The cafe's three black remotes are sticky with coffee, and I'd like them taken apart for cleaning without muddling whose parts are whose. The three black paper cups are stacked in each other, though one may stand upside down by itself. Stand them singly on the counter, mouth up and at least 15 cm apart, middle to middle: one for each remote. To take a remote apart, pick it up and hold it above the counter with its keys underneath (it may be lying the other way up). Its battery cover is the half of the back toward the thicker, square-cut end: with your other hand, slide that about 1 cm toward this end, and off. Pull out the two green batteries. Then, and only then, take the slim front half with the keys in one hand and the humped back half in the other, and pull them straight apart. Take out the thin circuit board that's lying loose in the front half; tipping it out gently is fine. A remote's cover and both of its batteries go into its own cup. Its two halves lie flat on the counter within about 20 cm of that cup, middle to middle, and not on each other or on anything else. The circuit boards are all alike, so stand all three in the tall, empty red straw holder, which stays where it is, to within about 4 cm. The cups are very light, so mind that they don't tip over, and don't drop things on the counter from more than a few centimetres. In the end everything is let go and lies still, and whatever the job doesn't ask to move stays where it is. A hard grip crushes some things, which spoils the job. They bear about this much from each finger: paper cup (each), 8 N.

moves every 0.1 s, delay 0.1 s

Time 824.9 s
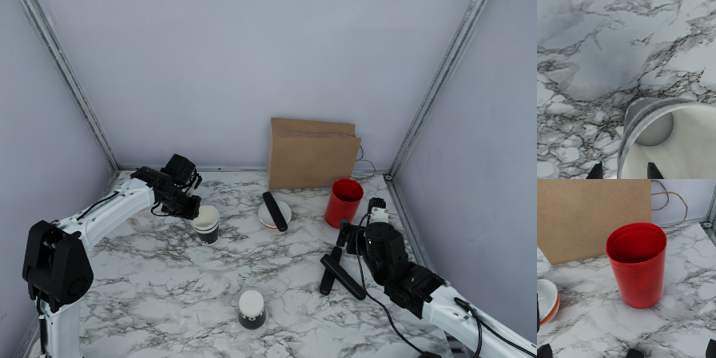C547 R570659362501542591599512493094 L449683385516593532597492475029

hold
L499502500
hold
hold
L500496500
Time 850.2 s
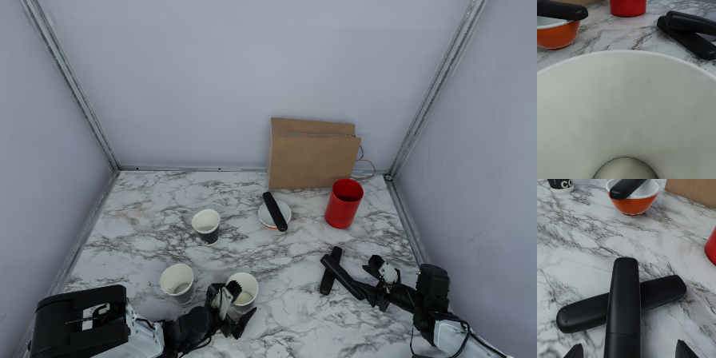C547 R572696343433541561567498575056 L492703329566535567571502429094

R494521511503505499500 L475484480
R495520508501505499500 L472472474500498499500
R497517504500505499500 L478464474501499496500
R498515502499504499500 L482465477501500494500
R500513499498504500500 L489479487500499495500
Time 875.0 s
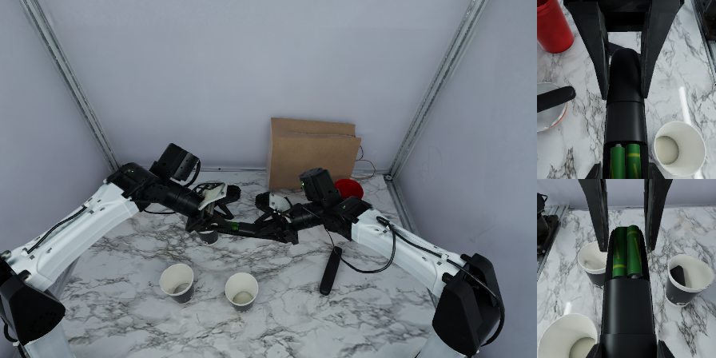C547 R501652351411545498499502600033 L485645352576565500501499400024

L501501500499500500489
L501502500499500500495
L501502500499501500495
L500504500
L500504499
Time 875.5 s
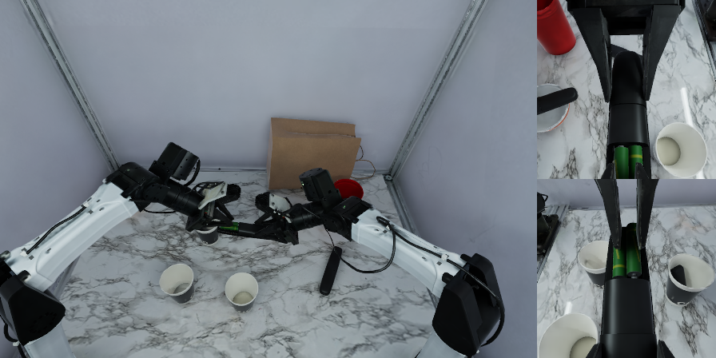C547 R501652351411545498499502600033 L486644352576565501501500400013

L500504499
L500504499
L500504499
L500504499
L500504499
L499503498
L499502498
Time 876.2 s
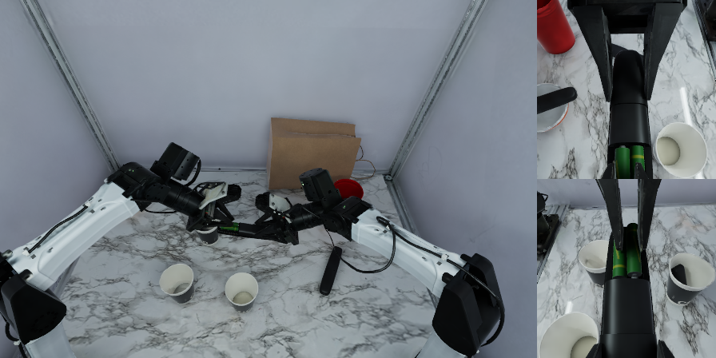C547 R501652351411546498499502600033 L486645352576565500501499400013

L499501498
L500502498
L500501498
L500501498
L500501498
L500501498
L500501498
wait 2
L499501499499500500517
L499501499500500500517
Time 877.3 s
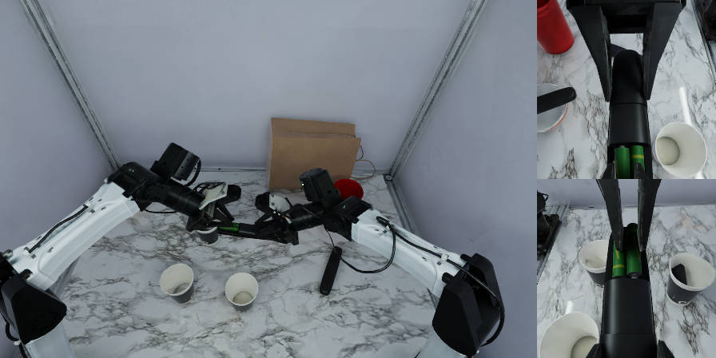C547 R501652351411546498499502600033 L486645351576565499501498400018

L500501500500499500511
R501502499 L501500503
R501502499 L500500504
R501502499 L500499504
R501502499 L500500503
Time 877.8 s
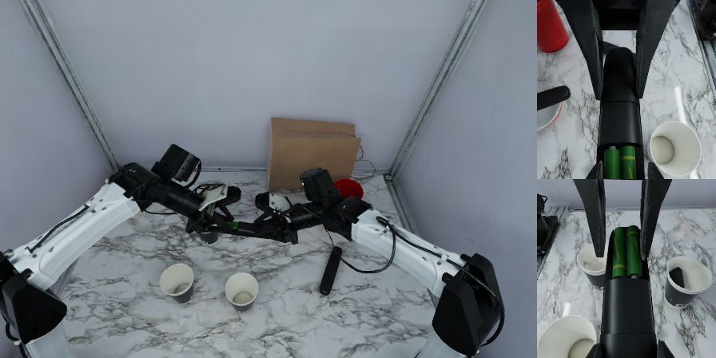C547 R500651351411545499499501600033 L486646351576565498500496400029

R501502499 L499501503
R501502498 L499501503
R500500498 L498499502
R499499498 L498497501
R499499498 L498497501
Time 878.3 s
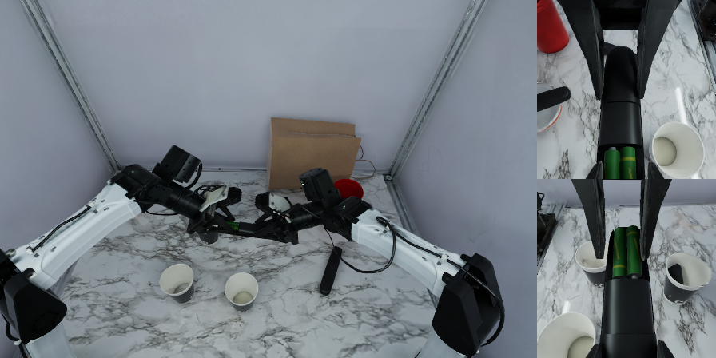C547 R501652352411546500500501600033 L486647351576565498500497400029

R499499498 L498497501
R499499498 L498497501
R499499498 L498497501
R499499498 L498497501
R499499498 L498497501
R499499498 L498497501
L499498501
hold
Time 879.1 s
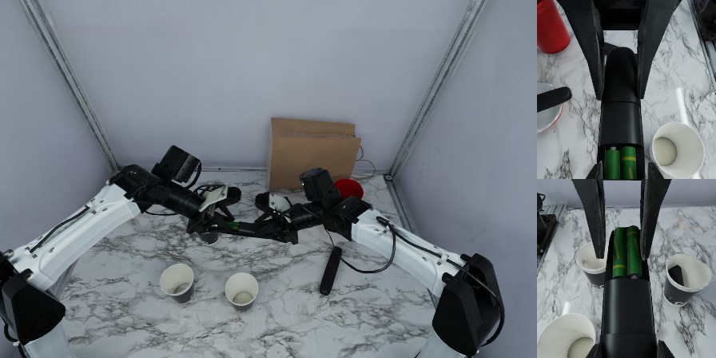C547 R501652352411545499500501600033 L486646351576565499500498400029

hold
L500500501501500500483
L500500501500500500483
L500500500500500500489
L500500499500501500493
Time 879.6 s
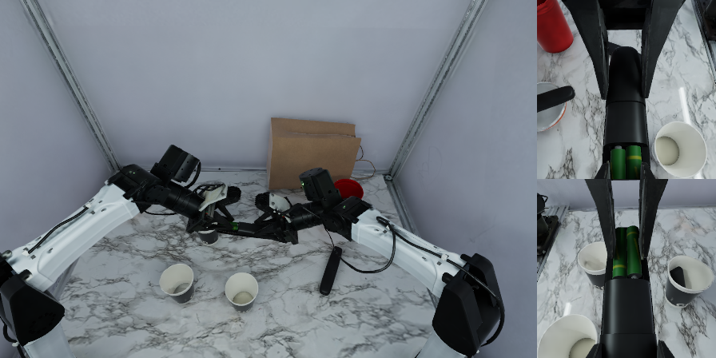C547 R500651351411545498499501600033 L486646352576565500501498400020

L500500499500501500493
L500500499500501500493
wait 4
L500498497498500501490
L499497496497500502490
L497490494496501502490
R502502501 L496483492496501503490
R504504502 L490475499497503501490
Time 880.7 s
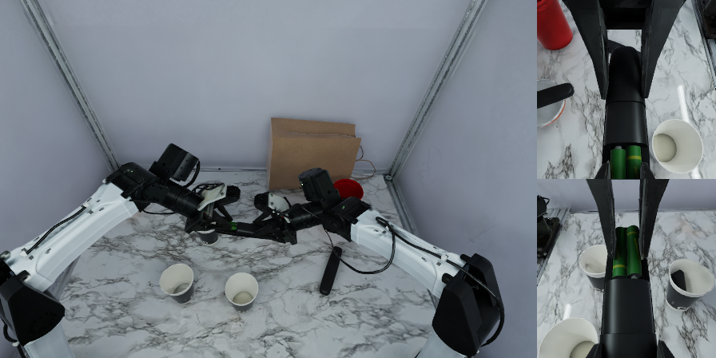C547 R499650351410543498498500600033 L485644351574567500502497400020

R505507501498502498490 L484469504498504499490
R504507502 L470491525499502501504
R503506502 L458517546499499503500
R502505501 L452548555495491515500
R502505501 L453563557493486525500
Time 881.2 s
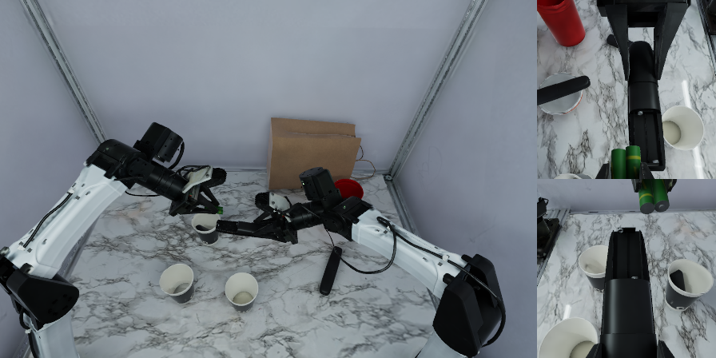C547 R500651351410544498499501600033 L472640361571571502506497400019

R501504500 L462566553495483531500
R501503501 L465565550497481533500
L472568547499480532500
L479570547500479530500
L493566539501483522500
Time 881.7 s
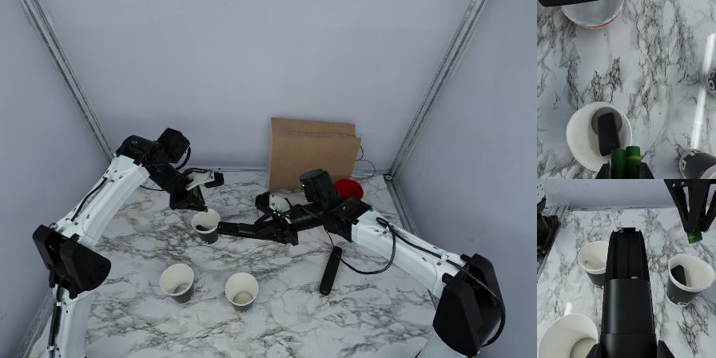C547 R501652351411545499500502600033 L460666378538592507527496404019

R500498500 L507561532503488513500
R500498500 L514553521504494506500
L515549515504497501500
L512541513504497499500
L510533513504497498500
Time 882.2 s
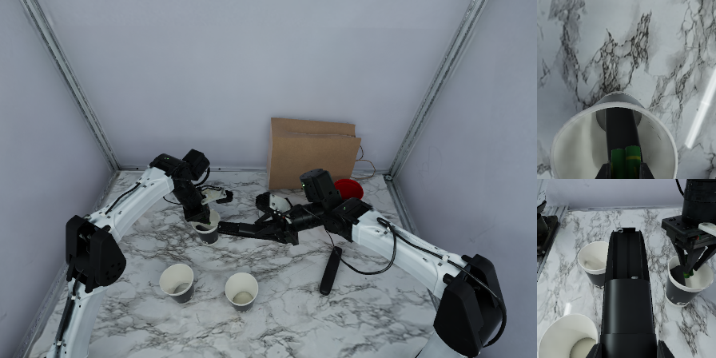C547 R501652351411545499500502600033 L460690381524597504534496406019

L509521512505498498500
L508516509504498498500
L507510506503499499500
L506505506503499499500
L506501507503499499500
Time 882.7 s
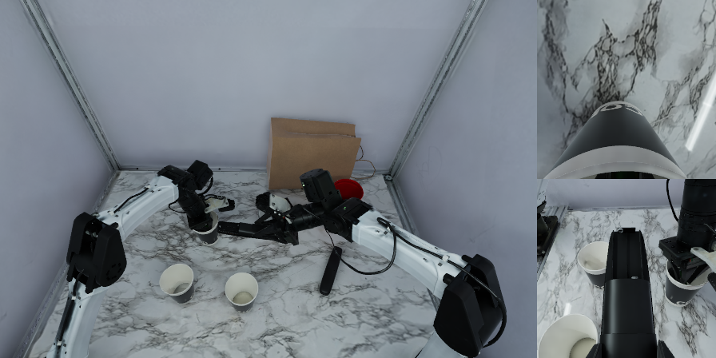C547 R501652351411545499500501600033 L461695381524597505534496406019

L506501507503498498500
L506501506503498499500
L506501506503499499500
L504501504
L503501503
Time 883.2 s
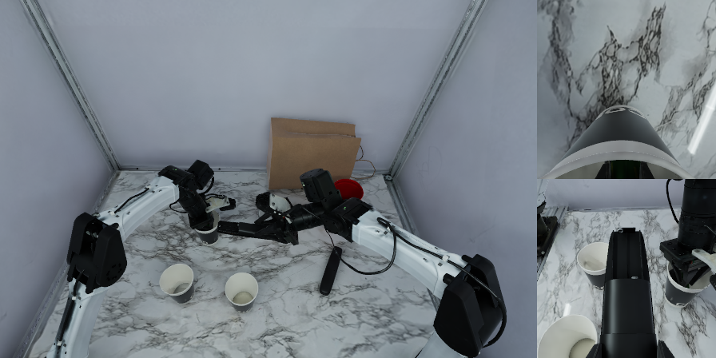C547 R501652351411545499500501600033 L462695383525597508535499406019

L501502502
L500502501
L499502500
L499502499
L499502499
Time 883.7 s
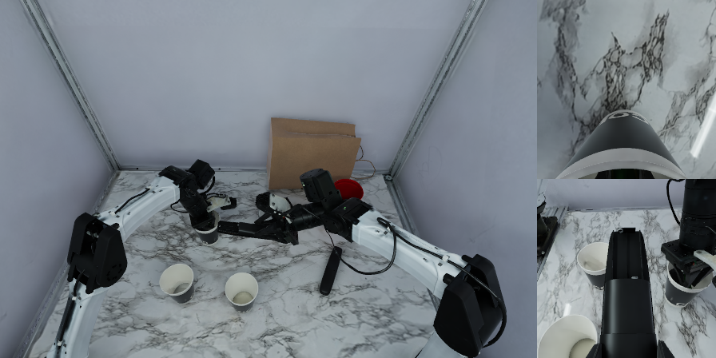C547 R501652351411545499500501600033 L462695383525597508535499406019

L499502499
L499502499
L499502499
L499502499
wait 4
L500500500499500500514
L500500500500500500508
L500500500500500500505
hold
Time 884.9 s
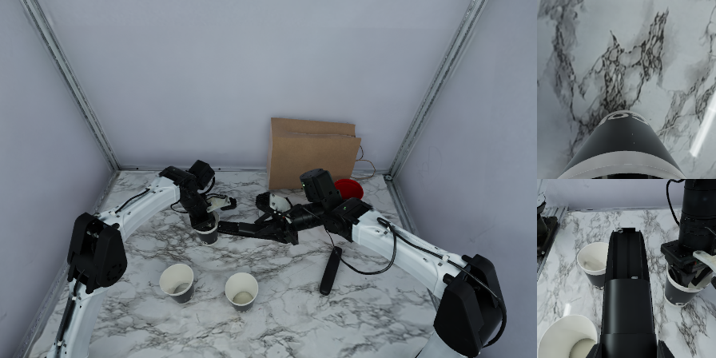C547 R501652351411545499500501600033 L462695383525597508535499406028

hold
hold
hold
L494485492496500501500
L488471484493500503500
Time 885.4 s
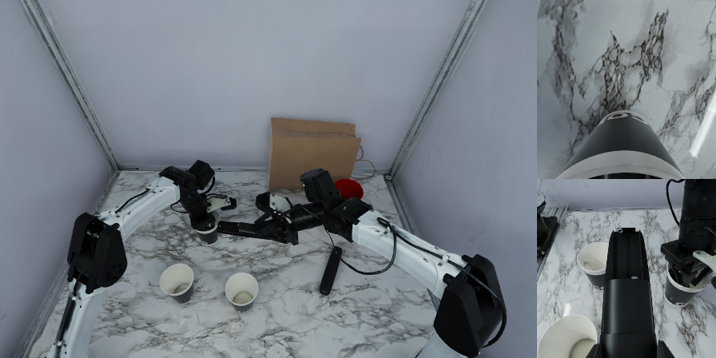C547 R501652351411545499500501600033 L462695383524597508535499406027

L492451490496501499500
L498438498501502494500
L504442502506504483527
L507452501507507475527
L506465491506508472519
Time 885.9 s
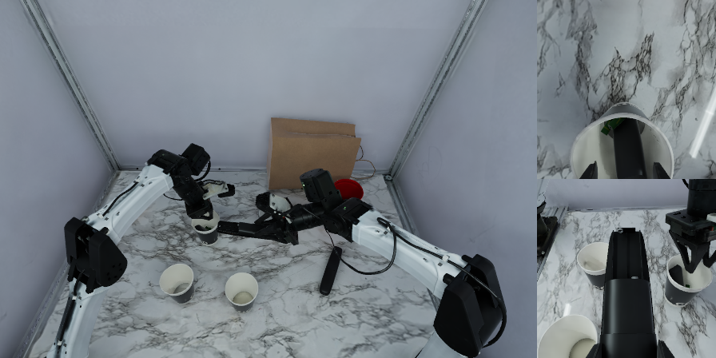C547 R501652351411545499500501600033 L462680382531595507533496406053

L510456490510508469500
L517449487514508466500
L522446486516509464500
L524451484516509463500
L524456484516509463500
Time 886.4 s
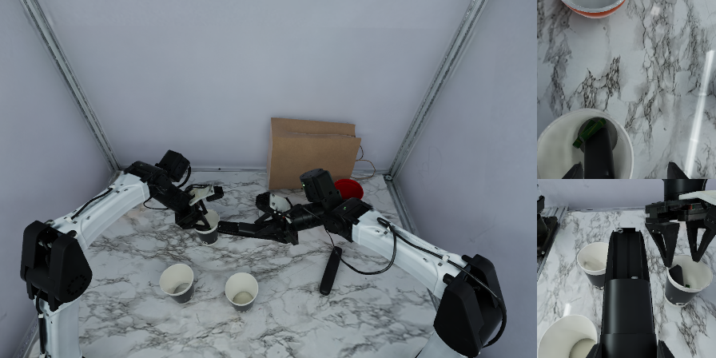C547 R501652351411545499500501600033 L464674373558581508526491404054

L524460483515509462500
L525459482515509462500
L525457482515509462500
L523456481514508463500
L522456482514508465500
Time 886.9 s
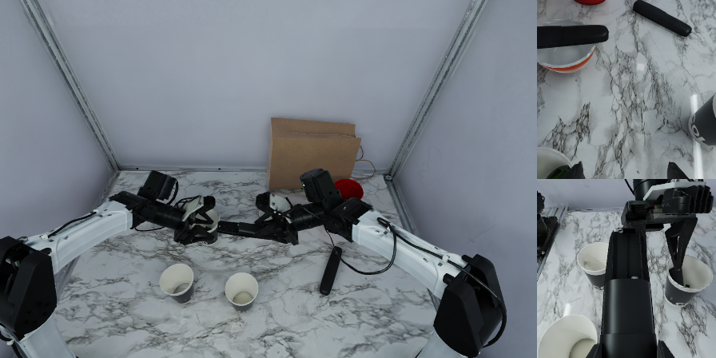C547 R501652351411545499500501600033 L470673362585552510517491402054

L521457482513508468500
L521457483513508470500
L520457483512508472500
L520457481512509473500
L518456481512509475500
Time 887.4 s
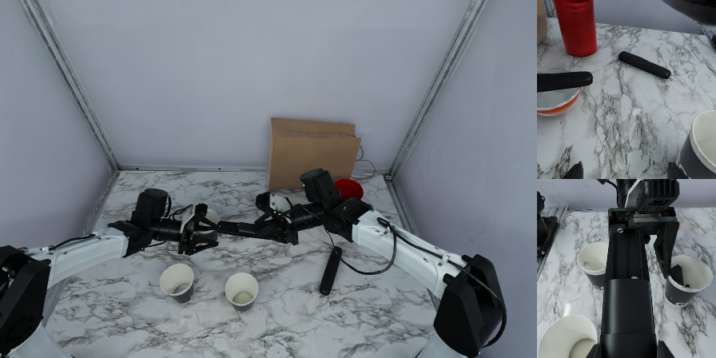C547 R501652351411545499500501600033 L475670358595530509512492401054

L517456482512508476500
L516459483511508477500
L515465485509507479500
L514474487506507481500
L515480491502505485500
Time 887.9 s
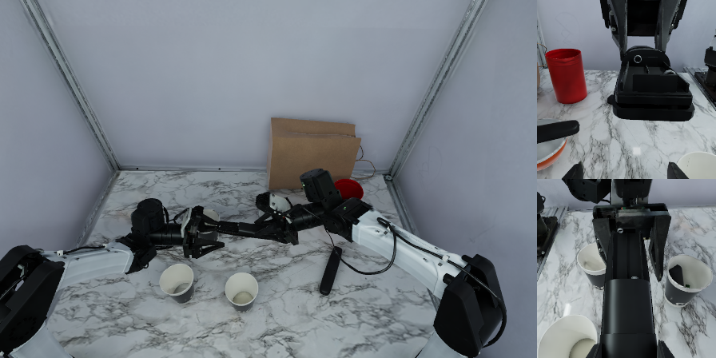C547 R501652351411545499500501600033 L481662354600507505506497400054

L518482493500504489500
L520477495500503493500
L522473497501502496500
L520468500504501496500
L516468502505500496500
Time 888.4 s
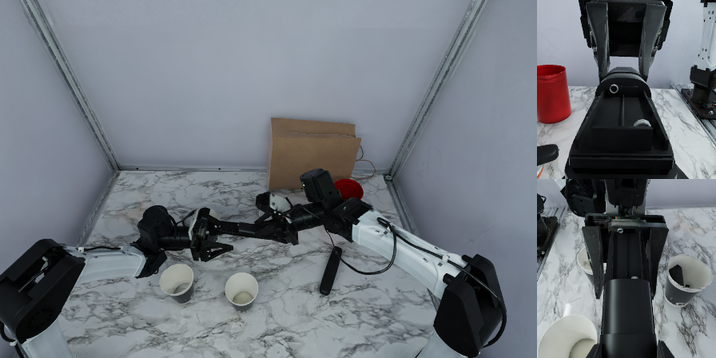C547 R501652351411545499500501600033 L488659351600500499499495400054

L510476502504499497500
L505481503503498498500
L503483503503498498500
L502482502503499497500
L502481502504499497500
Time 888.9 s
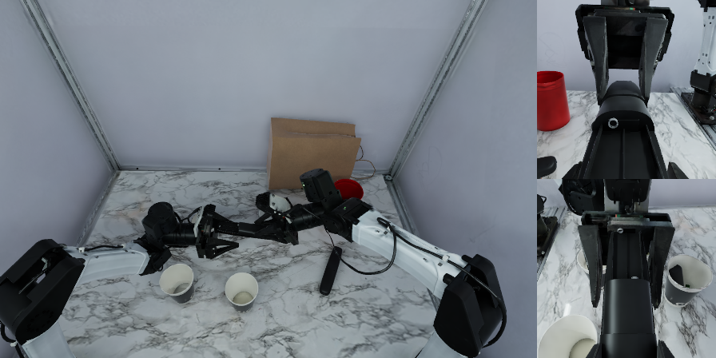C547 R501652351411545499500501600033 L490658351600501499499494400054

L502480501504499497500
L501482501504499497500
L501486499503499498500
L500490499
L500493499
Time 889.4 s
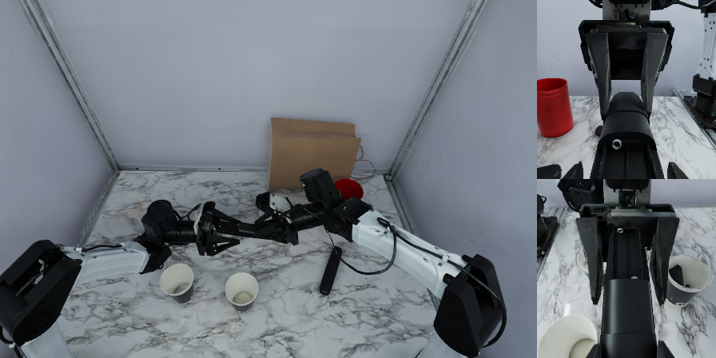C547 R501652351411545499500501600033 L491653351600498500500497400054

L500498500
hold
L499502500
L500502500
L500502500
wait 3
L500501500500500500460
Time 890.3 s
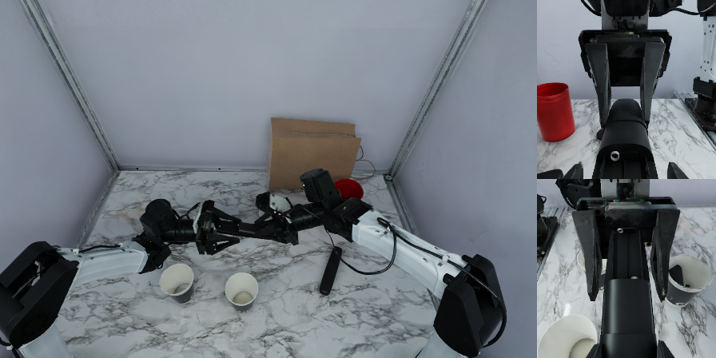C547 R501652351411545499500502600033 L491652351600498500500498400054

L500501500500501500460
L500501500500500500461
L500501500500501500466
L500501500500501500466
L500501500500501500466
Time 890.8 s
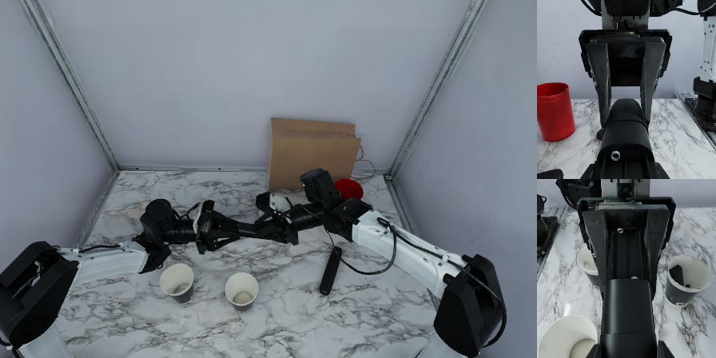C547 R501652351410545499500502600033 L491652351600498501501498400035

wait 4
R502494498499499499490 L498506500502500499490
R505489496498499498490 L496511499503500498490
R507480497498499498490 L495521498503501498490
R507471497 L493530497
R512470499501499501490 L485533499499500501490
R516471501503499502490 L477538502494499504490
R516481501503499502490 L479530503493499505490
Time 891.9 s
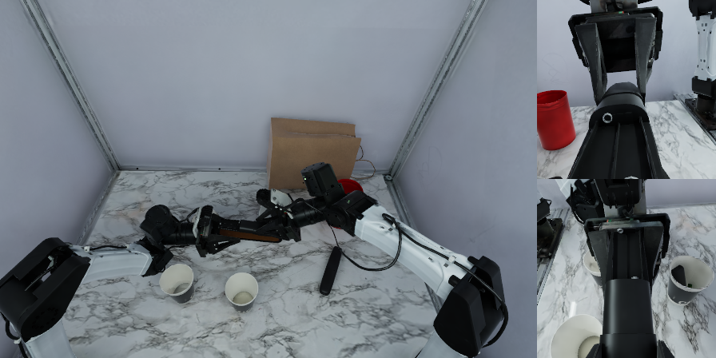C547 R504646352411546499501504600033 L488659351600496500500499400035

R510486498503499501490 L486514501497499502490
R504486495503498501490 L493509498
R500487492503497501490 L496509496
R500487493503497501490 L496508497
R500486493503498501490 L496508497
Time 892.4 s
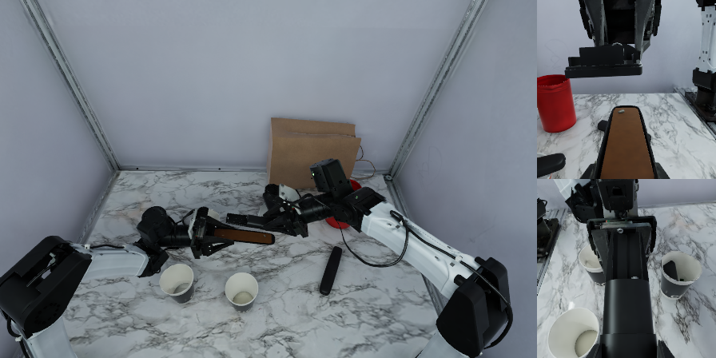C547 R506646353411546499501504600033 L486660352600497500500499400035

R500486494503498502490 L496507498
R499489495503498502490 L497504499
R499494497 L498502501
R498500499 L498501501
R498504500
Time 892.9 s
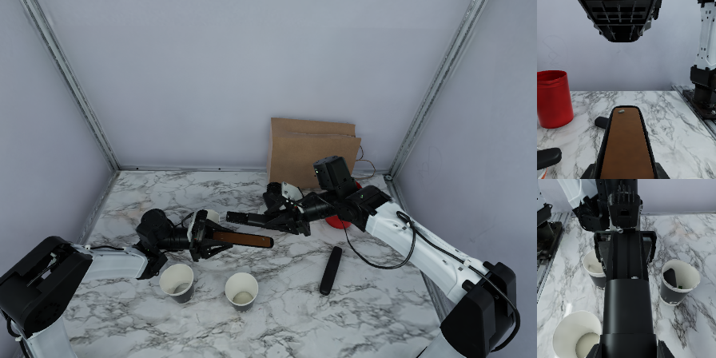C547 R506642351410544499499501600033 L485661351600497500500498400035

R498504501
R499504501
R499504502
R499504502
R499504502
R499504502
R499504502
R500504502
R505505502 L487504500500498504490
R511506502 L473507500500496508490
R511505501 L458504500501491512490
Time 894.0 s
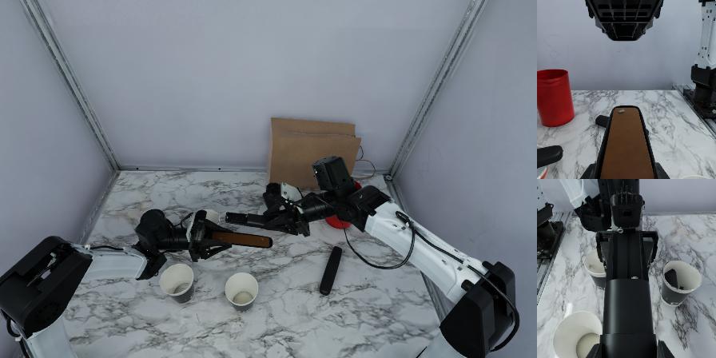C547 R506642351410544498499500600033 L483664351600501502502495400035

R511505501 L451493498505488514490
R509506499 L455479494510485514490
R508506499 L460477492511483515490
R507498505495510494507 L486482490511479516490
R507490511491519490500 L508487489511477517490
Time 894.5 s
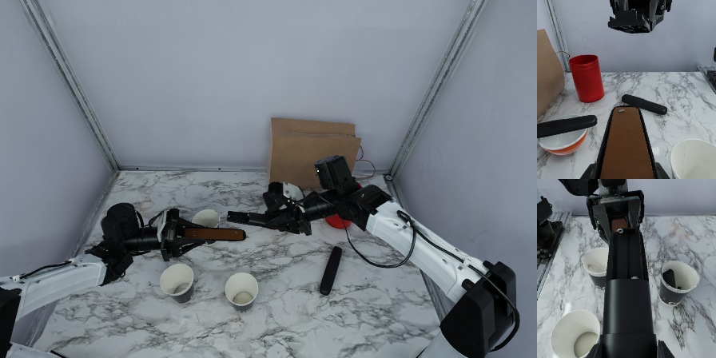C547 R507642352410544499499500600033 L466654350597511522521509403035

R501476524492527490500 L528496489510477517490
R493462534496530491500 L538501487510479516490
R481480548497535493500 L537503494511477516490
R476508561496540492500 L535498499513476514490
R478547560493545491500 L537492501516475513490
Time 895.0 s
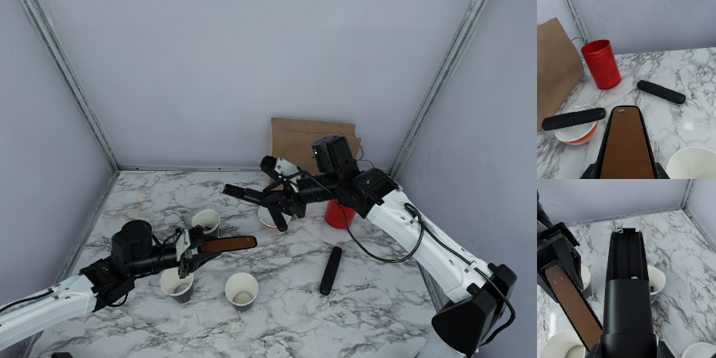C547 R502630361417551523527502596033 L481656340588527540534524409035

R482565558493548491500 L539490503517475512490
R490572548495549492500 L541498503517474512490
R495574541496549492500 L541504502516473513490
R493576537498546494500 L542510501517472513490
R490575534499543495500 L544511500519472513490
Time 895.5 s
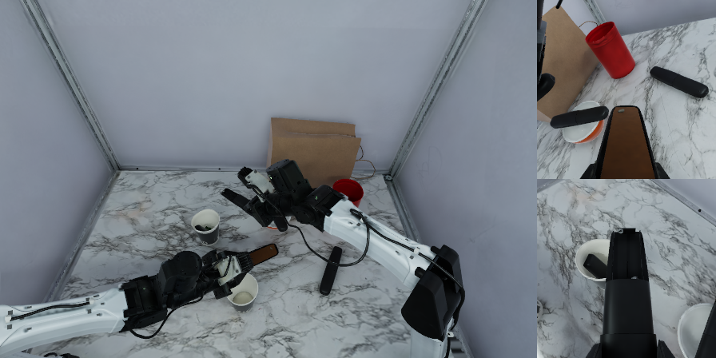C547 R493663374447568550570503571033 L503665334569536563544548424035

R488574531502530499500 L541518499520471513490
R488572528504518503500 L538523499521471512490
R494571525506511504500 L531531499521472512490
R496570524506508504500 L524537499521473513490
R499562520506508503500 L516538500523480518490
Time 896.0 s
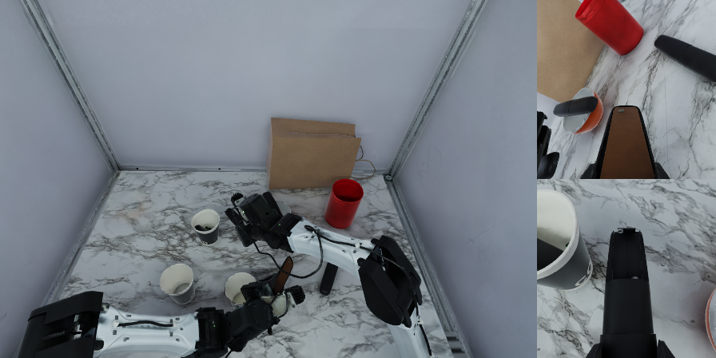C547 R489693377457572555579501561033 L518684331545535582545570445035

R503555517505508503500 L511537500523487524490
R508542511504507501500 L506527500524498533490
R510532508503507501500 L506518500524506540490
R509516509503507501500 L505505499523511543490
R510512508503507500500 L504505498521512547490
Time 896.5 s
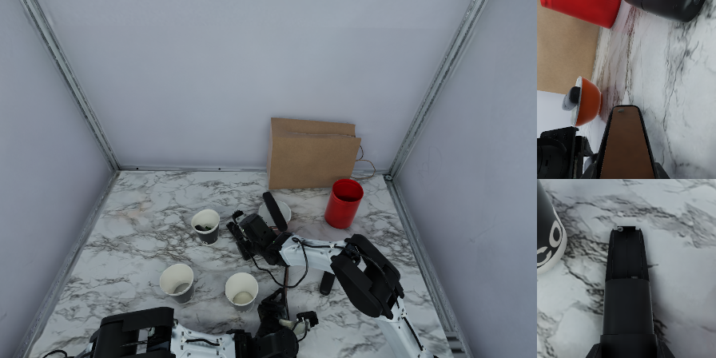C547 R489710378457571555580501560033 L521701331532529590511593465035

R511510507502507499500 L503505497518510541490
R511510507501507499500 L501506497514508534490
R511510507501507499500 L501504497510505523490
R511510507501507499500 L501503496506502515490
R511509506501506498500 L501502496504501509490
